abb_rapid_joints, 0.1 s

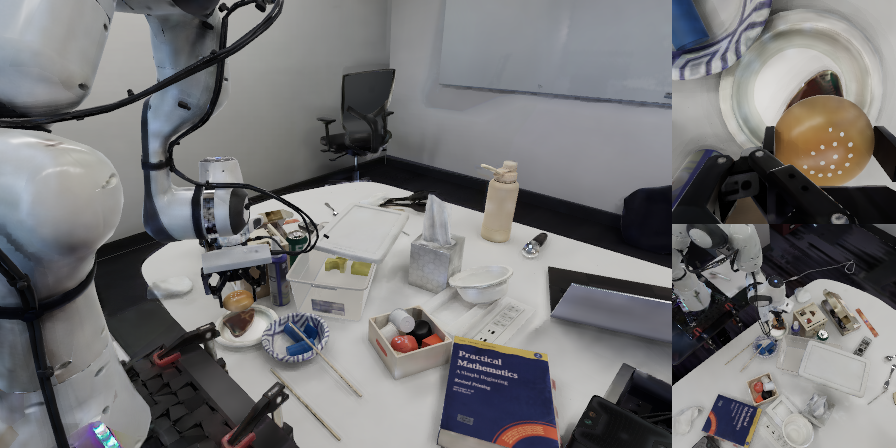R joints 28 38 2 -139 -22 177 -12, 364 252 76, -1 0 -100, -88 47 1, 72. Camera -17 -461 649, 63 64 -44, 70 -71 -2
MoveAbsJ [27.8,38.4,2.1,-139.3,-21.9,177.0,-11.8], vmax, fine, tool0;
g_MoveTo 71.9;

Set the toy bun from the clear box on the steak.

MoveAbsJ [30.3,44.8,-0.1,-135.2,-21.3,179.8,-10.1], vmax, fine, tool0;
g_MoveTo 32.2;
